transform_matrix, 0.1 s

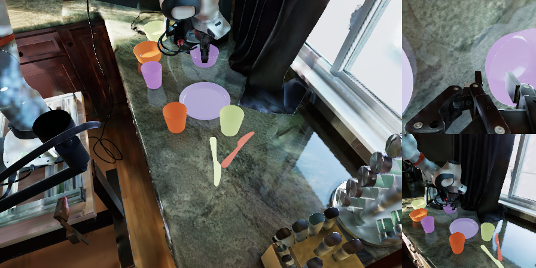R 618 116 69, 9 23 -97, 34 91 25, 35. Camera 321 -673 670, 20 57 -79, 94 -34 0
matrix: -0.936 0.341 0.088 0.618 0.352 0.906 0.233 0.116 0.000 0.249 -0.968 0.069; gripper: 0.035

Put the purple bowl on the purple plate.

matrix: -0.938 0.336 0.085 0.618 0.346 0.909 0.230 0.119 0.000 0.245 -0.970 0.046
